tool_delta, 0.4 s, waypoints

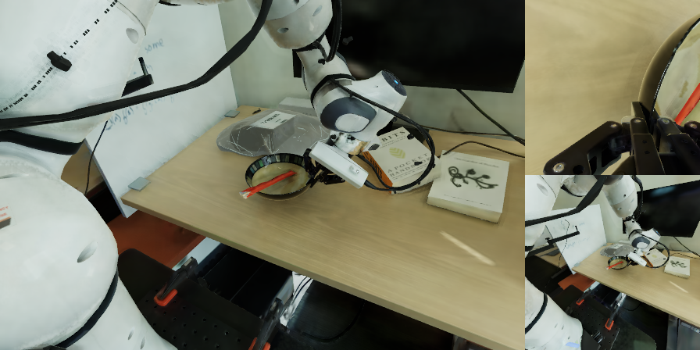R 69 543 695, -48 85 22, -77 -53 35, 8. Camera 602, -7 58 81, 99 12 0

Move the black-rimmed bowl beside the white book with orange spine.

R493387413501501499492
